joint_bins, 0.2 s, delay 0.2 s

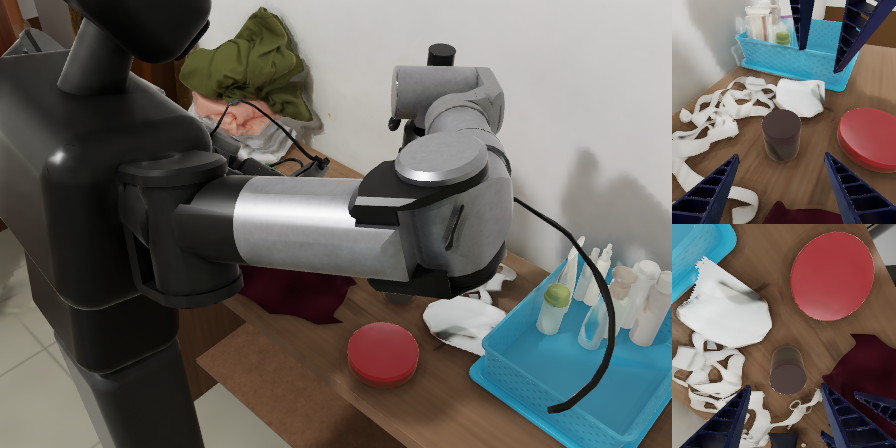R joints -90 -89 71 -114 -104 82 79, 339 -264 146, -1 0 -100, -85 52 1, 62. L joints -50 38 -70 -127 0 44 36, 323 -149 100, 47 -81 -34, -86 -50 0, 78. Camera -229 -708 790, 52 57 -64, 74 -67 0

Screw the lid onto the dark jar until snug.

done
